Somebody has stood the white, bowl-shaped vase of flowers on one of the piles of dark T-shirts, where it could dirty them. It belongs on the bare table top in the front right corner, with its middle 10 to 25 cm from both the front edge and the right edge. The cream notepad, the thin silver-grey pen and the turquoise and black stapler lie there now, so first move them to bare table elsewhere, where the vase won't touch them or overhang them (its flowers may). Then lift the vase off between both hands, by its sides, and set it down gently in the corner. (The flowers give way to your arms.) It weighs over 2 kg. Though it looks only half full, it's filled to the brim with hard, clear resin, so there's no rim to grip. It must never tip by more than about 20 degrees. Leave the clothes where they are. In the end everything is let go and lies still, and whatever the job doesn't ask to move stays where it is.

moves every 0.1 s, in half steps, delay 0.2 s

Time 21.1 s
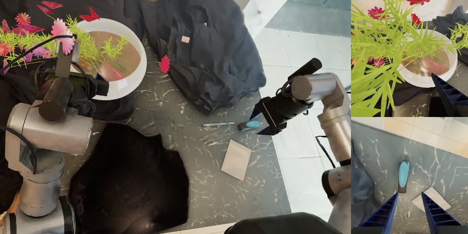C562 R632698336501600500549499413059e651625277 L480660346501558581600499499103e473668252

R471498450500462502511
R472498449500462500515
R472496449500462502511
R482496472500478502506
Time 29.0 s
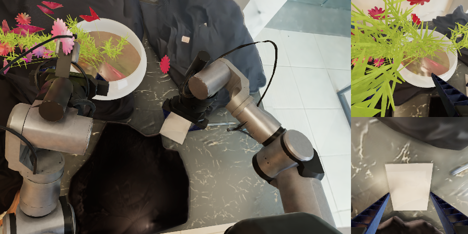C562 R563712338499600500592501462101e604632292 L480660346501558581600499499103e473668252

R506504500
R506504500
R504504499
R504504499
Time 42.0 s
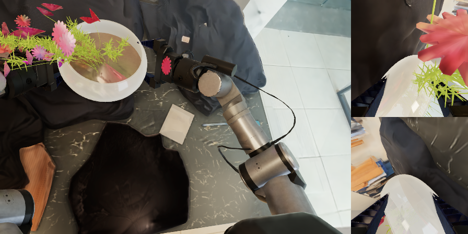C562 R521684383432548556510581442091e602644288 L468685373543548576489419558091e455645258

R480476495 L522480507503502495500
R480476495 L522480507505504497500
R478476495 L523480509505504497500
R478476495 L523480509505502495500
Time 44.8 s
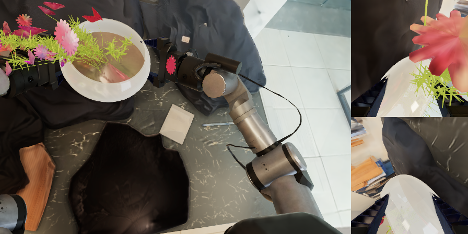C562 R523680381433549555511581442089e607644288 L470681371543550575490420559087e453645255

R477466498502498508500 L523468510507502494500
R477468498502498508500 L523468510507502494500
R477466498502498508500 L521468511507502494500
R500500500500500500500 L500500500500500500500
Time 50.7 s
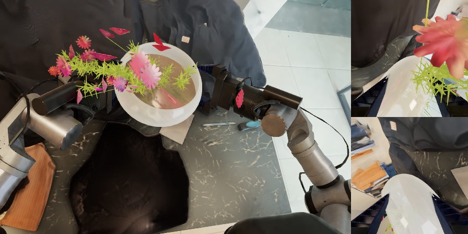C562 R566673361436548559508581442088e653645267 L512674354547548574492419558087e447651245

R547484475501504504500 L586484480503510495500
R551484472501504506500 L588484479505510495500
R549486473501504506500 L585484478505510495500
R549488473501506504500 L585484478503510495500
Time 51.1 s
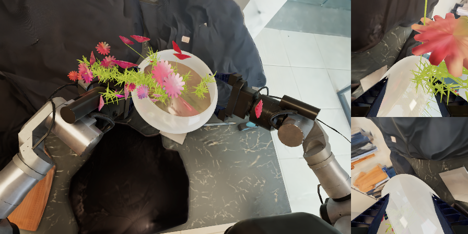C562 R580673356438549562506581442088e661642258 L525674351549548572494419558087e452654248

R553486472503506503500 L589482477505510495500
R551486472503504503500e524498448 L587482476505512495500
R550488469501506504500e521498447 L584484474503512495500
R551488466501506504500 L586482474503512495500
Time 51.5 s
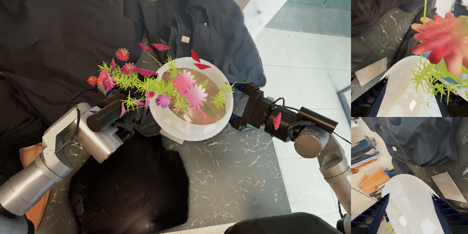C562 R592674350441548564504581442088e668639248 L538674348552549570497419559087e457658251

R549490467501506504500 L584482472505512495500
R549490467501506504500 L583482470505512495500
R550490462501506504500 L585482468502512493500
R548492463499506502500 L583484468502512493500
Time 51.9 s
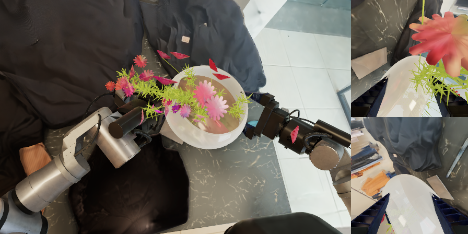C562 R605673344444548568500582442088e671638236 L550674344555549568500419559087e463660253

R545496459499506502500 L582486466505514495500
R547498457500508502500 L582488464505514495500
R542500456499508502500 L578488465503512495500
R540502455499506502500 L577490464502514493500
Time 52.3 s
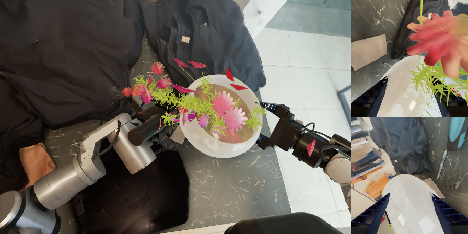C562 R617674336448548571496582442088e672639224 L562675339559548564503419558087e469662256

R541504452501506504500e485522436 L579492461502514493500
R539508453499506502500e482522439 L575496462502514493500
R535510452499506502500 L573500463502514493500
R532512448500506502500 L572504461502514493500
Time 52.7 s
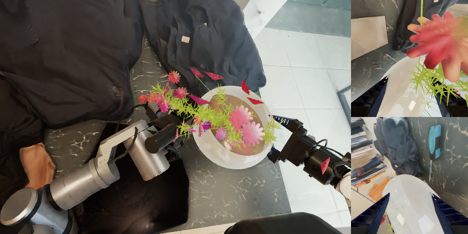C562 R628676327453548574492581442088e670642211 L573677333564549560507419558087e474664257

R530514449499508504500 L570504459502514493500
R528516447499508502500 L566506458502514493500
R525520444499506502500 L565510456502514493500
R520520449497506503500 L561510457502512493500
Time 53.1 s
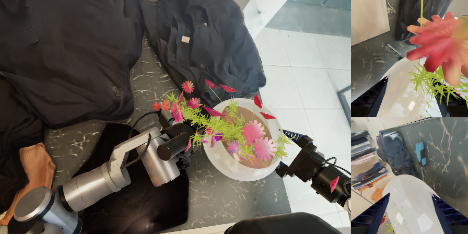C562 R637680317459547578488582444088e665645199 L583680327568548555511419557087e479666257

R516520450497506505500 L557510458500512494500
R512520451499504504500 L554510459500512494500
R508518459497504505500 L548508463500510494500
R504514466 L543504468502510493500e509500502
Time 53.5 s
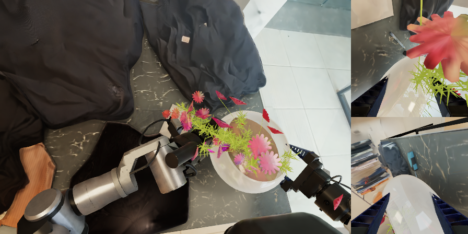C562 R644685308464547580485582445088e658647189 L591686321571549551515419557087e483668256

R499512471499500504500e477512481 L540500471502510493500e503496505
R494512475e479512483 L534498473502508493500
R491508480499500502500 L531494476500506492500
R490504486 L527490478500506492500
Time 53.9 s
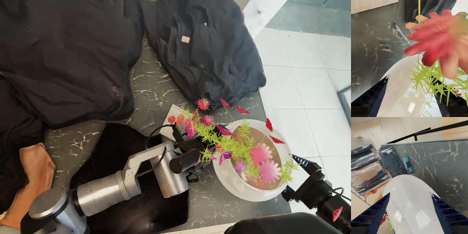C562 R647688302466547581483582445088e654649184 L595689318573549548517419556087e484668256

R489502488 L528488480500506494500
R489504488 L528490480502506493500
R490506484 L529492478502506493500
R490506484499498504500 L529490478500506492500e501494506
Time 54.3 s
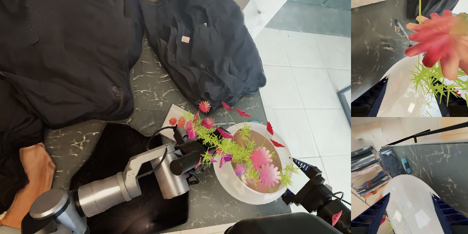C562 R648689300468547582482582446088e652650182 L596690316574549547518419556087e484668256

R487502489 L526488481500504492500e501492510
R485500491497498505500 L523486484502506493500
R485500491497498505500 L525486483502506493500
R484500494499496504500 L523484486502504493500
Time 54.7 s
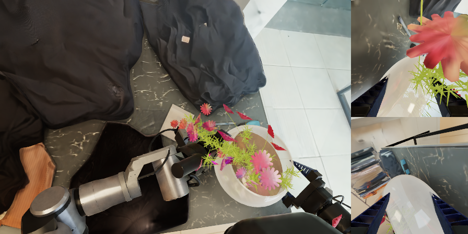C562 R649691298469548582481582445088e650650181 L597692315574549546518419556087e483668257

R483498496499496504500 L521484486502504493500
R483498496499496504500 L521484486502504493500
R483498496499494504500 L521484486500504494500
R483498496499494504500 L521484486500504494500
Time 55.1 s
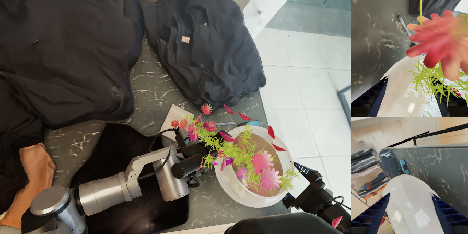C562 R649691298469548582481582446088e650650181 L597692315574549546519419556087e483667257

R483498496499496504500 L519484487502504493500
R481496499 L519484487502504493500
R481496499 L519484487502504493500
R483498496499494502500 L519484487500504494500
R483498496499494502500 L519484487500504494500
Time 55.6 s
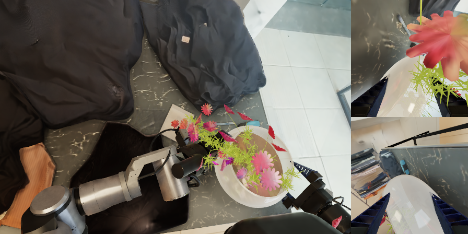C562 R650691298469547583480582446088e650650181 L597692315574549546519419555087e483667257

R481498497499494504500 L519484487500504494500
R481498497499496504500 L519484487502504493500
R481498497499496504500 L519484487502504493500
R481498497499496504500 L519484487502504493500
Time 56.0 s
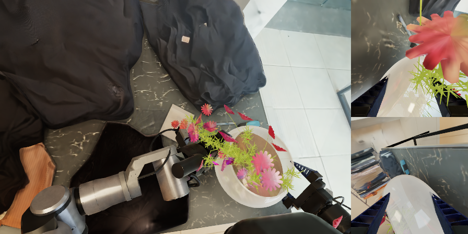C562 R650691298469547582481582446088e650650181 L597692315574549546519419556087e483667257

R481498497499494504500 L519486487500504494500
R481498497499494502500 L519486487500504494500
R481504497499494504500 L519490487502504493500
R481508497499496504500 L519494487502504493500
R481516497497496505500 L519502487500502494500
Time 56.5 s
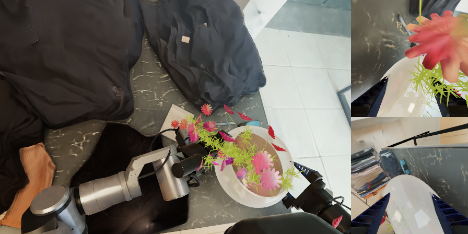C562 R650691298469547583482582446088e650651181 L597692315575549546519419555087e483667257

R481522497497494505500 L519508487500502494500
R481522497499494504500 L521506486500504494500
R480518495499496504500 L521500486502504493500
R480514495497496505500 L521498486500504494500
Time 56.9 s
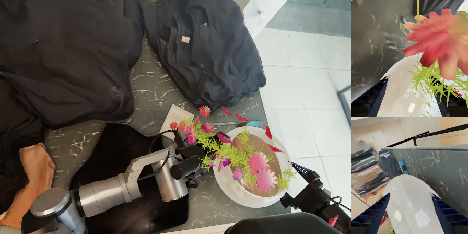C562 R650694298469547583481582446088e649652182 L597695315574549546519419556087e484668256

R481514497497496505500 L521496486500504494500e502498501
R483512496497496503500 L519496487500504494500
R483510496497494503500 L515494488502504493500
R482508494497494503500 L512496489501502496500
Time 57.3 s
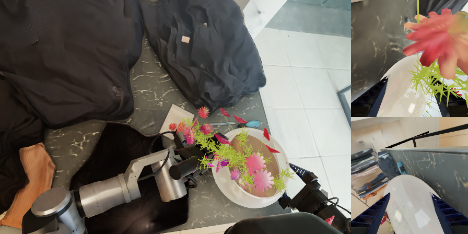C562 R650696298470547583481582446088e649653182 L598698315574549546519419556087e483668256

R484508494497496503500 L506500492500502498500
R486506493497496503500 L506500492
R488506493 L504502493500500500500
R492508492496496501500 L501506496500500502500
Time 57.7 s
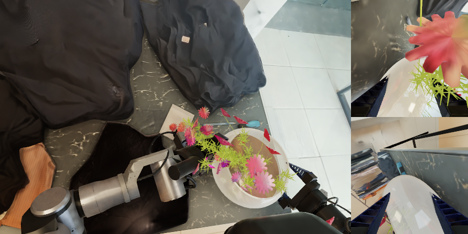C562 R650696298469548582481582446088e649653182 L597698315575548545518419556086e483668256

R492506494 L501506496e498494507
R492506494 L503504495e498494507
R492506494 L503504497
R492506494 L503504497
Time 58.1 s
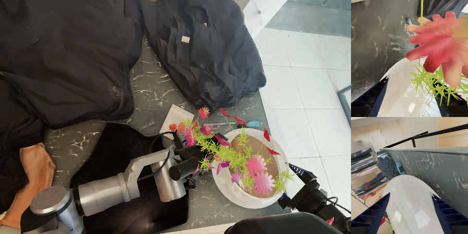C562 R650696298469548582481582445088e649653182 L597698314574549545519419556086e483667257

R492506494 L503504495500500500514
R492506494 L501504496
R494506493 L501506496500500500493
R497504497 L499508496498500500487
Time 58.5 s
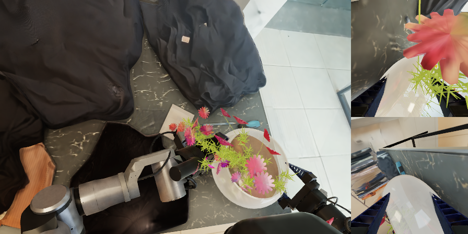C562 R649697298468548582482581445088e649653182 L598697314575548546519419556098e483667257

L500506498500500500492
hold
hold
hold
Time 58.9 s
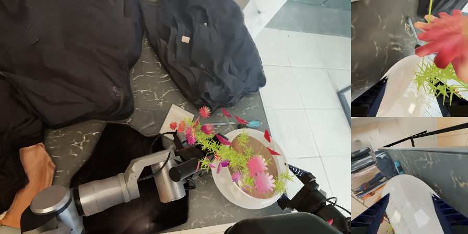C562 R649697298468549581482581444088e649653182 L597698314574549546519419556088e483667257

hold
R500500500500500500516 L500502500500500500516
R502500500500500500516 L498500500500500500516
R511500493500500498509 L486496502498500500509
R522500490 L474492505
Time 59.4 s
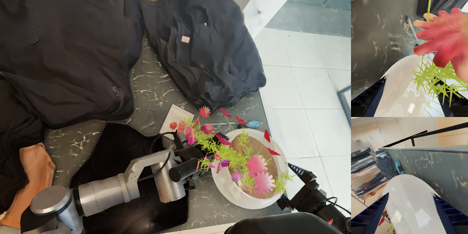C562 R649696298467548581481581445101e650652182 L598697314575548545518419556102e482667257

R531496486 L467486507
R538496480 L458486505
R544492472 L442484500
R550488469 L433480497
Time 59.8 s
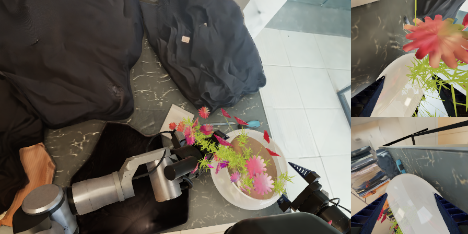C562 R650695296466547581481581445103e650652182 L593694313576548544518419556103e476665257

R546486472 L429482489
R539482475 L428484484
R534484479 L436490485
R532480481 L438488485
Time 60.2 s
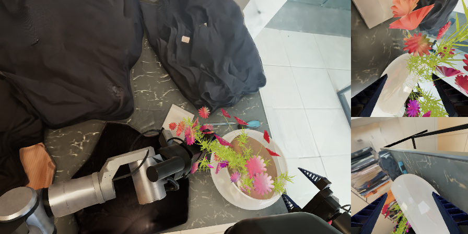C562 R656690291466547581481581445103e650649180 L580688310576548544518419556103e465661254

R530472482 L433486480
R528468482 L429486481
R524482488 L452494490
R524482488 L452494490
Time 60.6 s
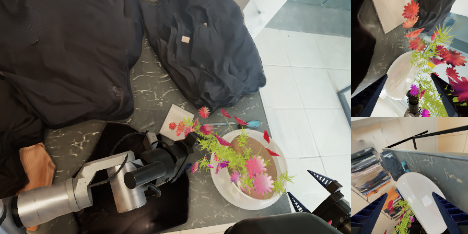C562 R659684288466547581481581445103e651646178 L568684305576548544518419556103e454655249

R525472485 L438488483
R527470485 L431488483
R522482488 L452494490
R520486489 L461498492
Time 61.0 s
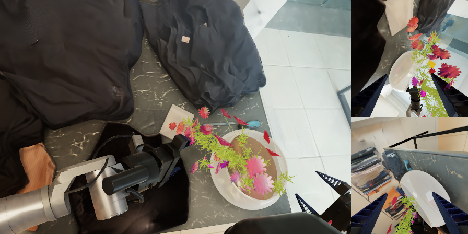C562 R661678286466548581481581445103e651643177 L558680301576548544518419556103e445649243

R520484489 L459496492e474478472
R520486491 L461498494
R518490491 L466498496
R518492491 L472500497
